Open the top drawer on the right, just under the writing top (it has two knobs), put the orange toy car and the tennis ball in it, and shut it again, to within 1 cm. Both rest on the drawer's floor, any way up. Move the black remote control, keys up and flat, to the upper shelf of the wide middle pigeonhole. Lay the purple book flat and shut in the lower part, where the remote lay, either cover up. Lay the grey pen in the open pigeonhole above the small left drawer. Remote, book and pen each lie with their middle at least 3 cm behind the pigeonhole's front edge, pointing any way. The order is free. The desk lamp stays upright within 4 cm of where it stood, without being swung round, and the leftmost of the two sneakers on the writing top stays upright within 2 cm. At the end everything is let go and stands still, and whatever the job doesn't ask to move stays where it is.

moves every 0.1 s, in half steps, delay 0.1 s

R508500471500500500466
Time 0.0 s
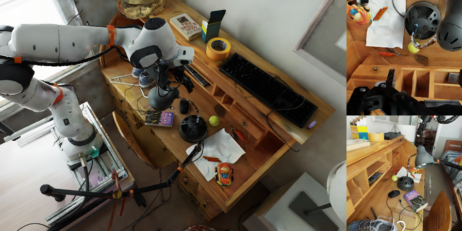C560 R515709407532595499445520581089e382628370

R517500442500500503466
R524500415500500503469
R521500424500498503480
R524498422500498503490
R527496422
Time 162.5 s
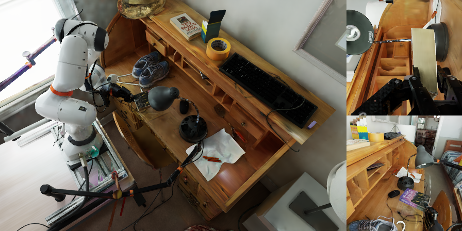C560 R451785444589497455504600501028e404673449

R596466538497482510490
R596472538497480510490
R596476538497480510490
R598482537496480511490
R600486537496482511490
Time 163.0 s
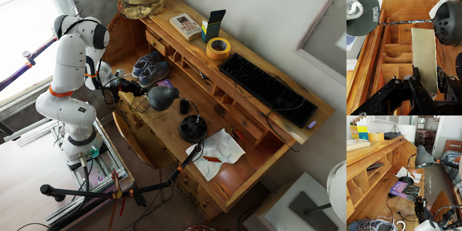C560 R467778450593497464504600502028e408665443

R599488536496482511490
R602490536496482511490
R602494536494482509490
R601496534496482508490
R601498534496484508490
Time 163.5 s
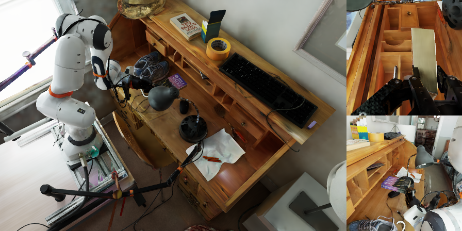C560 R484774455596498471503600502028e413661439

R602502536494484509490
R603502537494484509490
R607504542495484506490
R608506544495484506490
R608508544495484506490
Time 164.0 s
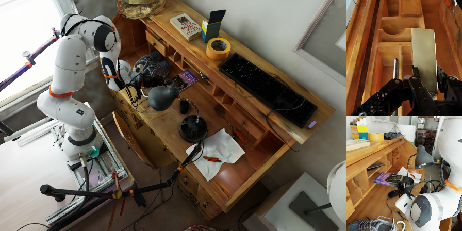C560 R501772459598499478502600503028e418660436

R608512547493486508490
R606514548493486508490
R600518547492486506490
R580522540494488505490
R568530541492490503490
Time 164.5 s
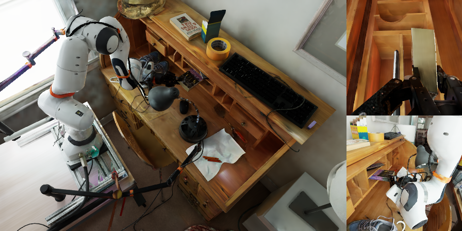C560 R517769464599501484500600504028e422661434

R557536542492492503490
R554540545491492504490
R551540542491492504490
R550538537491492504490
R547534532492492503490
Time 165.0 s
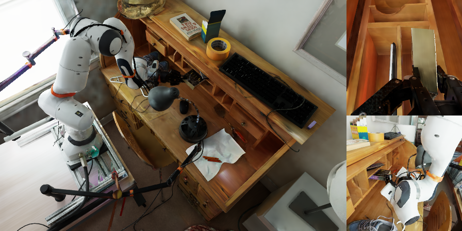C560 R523771468599501485500600504028e425663435

R543532530492492503490
R542532529492494503490
R539532528491494504490
R538532527491494504490
R534530522491492504490
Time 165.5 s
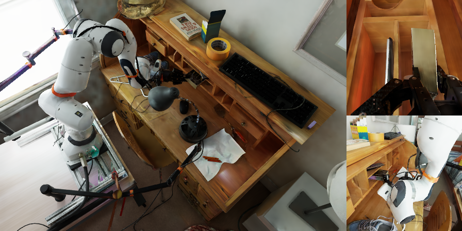C560 R526772471599501485500600504028e426666436

R529528518492492503490
R528526517492492503490
R525526516492494503490
R524526515492494503490
R524526515492494503490
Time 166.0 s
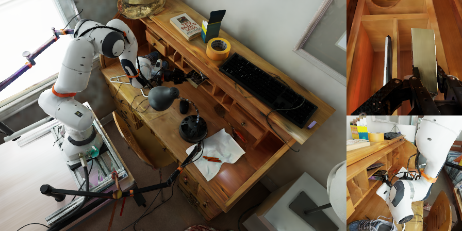C560 R527773472599501485499600503028e427667436

R521524512492494503490
R516516508494496502490
R506510505
R501508504
R499506506
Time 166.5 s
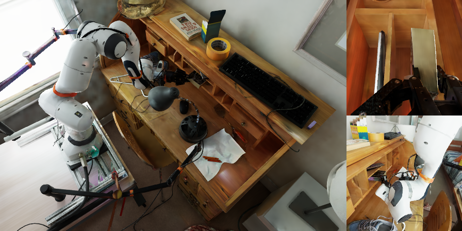C560 R530775473599501487499600500028e428669436

R499504506
R498504504
R500502503
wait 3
R500502503501500502539
R500502503501500502539
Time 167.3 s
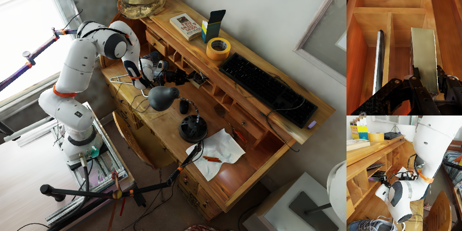C560 R530776473599501487498600500028e428669436

R500502503501500502539
R499494496500502497530
R497496490500502497520
R496498488500502497510
R496498488
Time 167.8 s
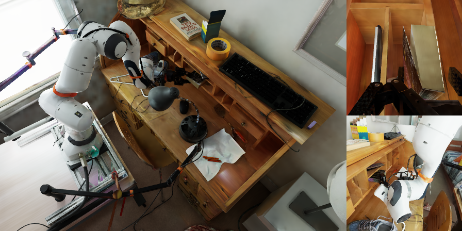C560 R530776475599503489497600500067e429669436

R494496489
R494494492
R494494492
R494494495
R495496496
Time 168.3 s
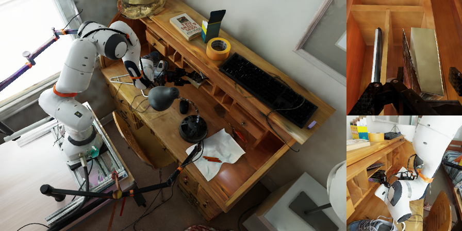C560 R530776473599502488498600499067e429669436

R494496499
R496498501
R496498501
R496498501
R466498501
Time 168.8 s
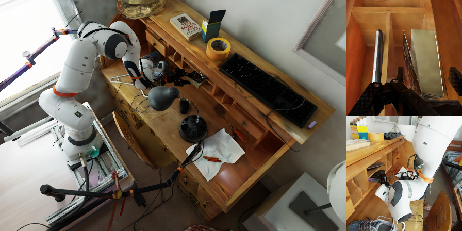C560 R530776473599502488498600500067e428669437

R436496501
R419496498
R406488491
R407480482
R415476476
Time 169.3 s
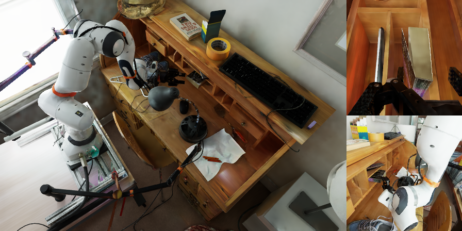C560 R517777474599501489499600500067e424667438

R440478477
R452476476
R462478476
R463478478
R466480481
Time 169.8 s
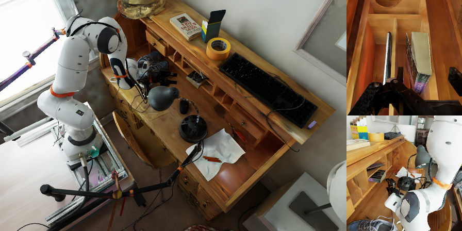C560 R507774471599501489499600500067e420663437

R468482484
R474484485
R478486487
R479486488
R479488488
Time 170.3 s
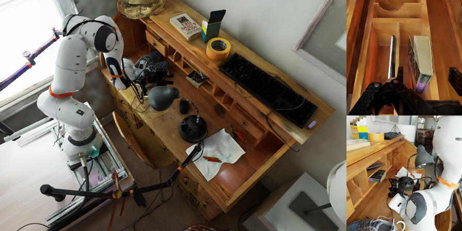C560 R503772469599501489499600500067e418660436

R480488490
R487490492
R491492494
R495492496
R496494495
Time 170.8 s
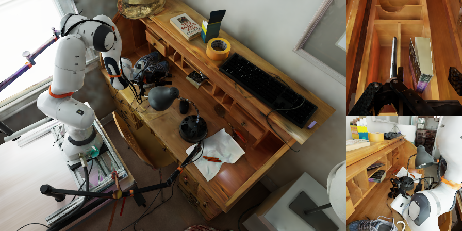C560 R501771468599501489499600500067e417659435

R495494496
R496496498
R497496500
hold
hold
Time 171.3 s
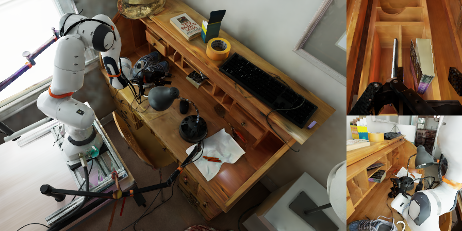C560 R500770468599501488499600501067e416658435

hold
hold
hold
hold
hold
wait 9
